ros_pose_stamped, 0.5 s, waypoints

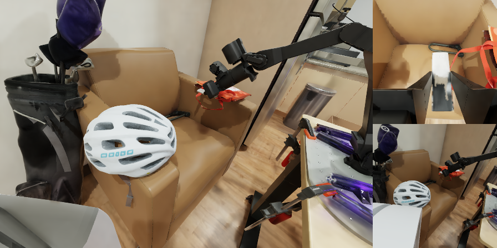R 548 51 97, 69 -3 -73, 3 -100 7, 26. Camera 249 591 343, 47 -66 -58, -74 -65 14
pose: {position: {x: 0.5478, y: 0.0513, z: 0.0970}, orientation: {x: 0.928, y: 0.025, z: 0.370, w: 0.027}}
gripper: {position: 0.0255}

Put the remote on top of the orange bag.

pose: {position: {x: 0.5973, y: -0.1046, z: 0.0875}, orientation: {x: 0.930, y: -0.036, z: 0.364, w: 0.045}}
gripper: {position: 0.0156}
